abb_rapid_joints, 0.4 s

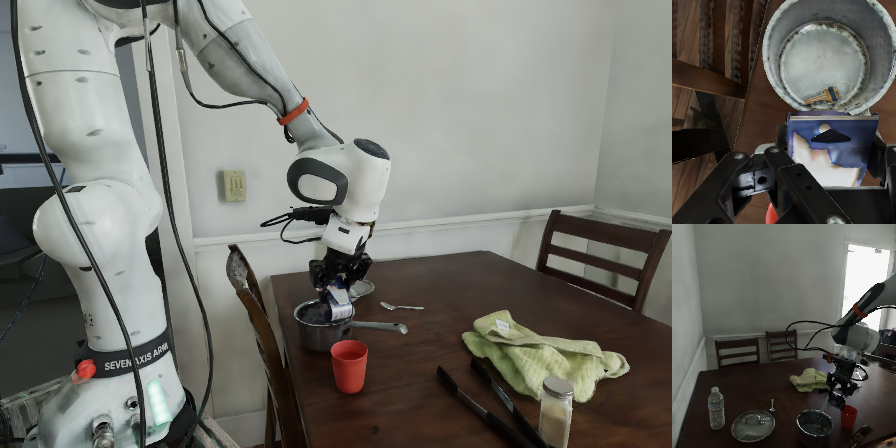R joints -33 -6 12 -152 37 136 57, 385 -77 174, 7 40 -91, 95 -30 -6, 55. Camera -137 -623 498, 68 70 -22, 71 -71 -3
MoveAbsJ [-33.4,-5.8,12.1,-152.3,37.2,135.9,57.5], vmax, fine, tool0;
g_MoveTo 55.2;

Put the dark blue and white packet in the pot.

MoveAbsJ [-29.8,-7.5,23.2,-153.5,19.5,144.7,85.0], vmax, fine, tool0;
g_MoveTo 15.5;
